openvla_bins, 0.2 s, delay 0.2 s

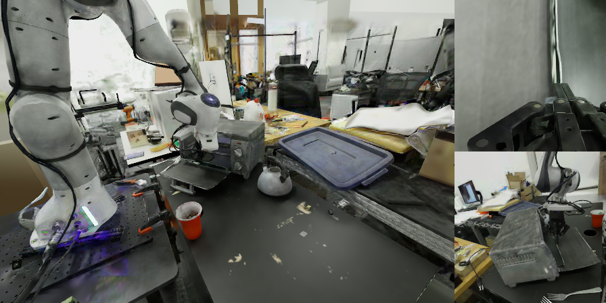R -126 43 888, -20 64 74, 45 -61 65, 3. Camera 485, -8 -90 -42

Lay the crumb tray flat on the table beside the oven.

113 126 100 116 126 134 1
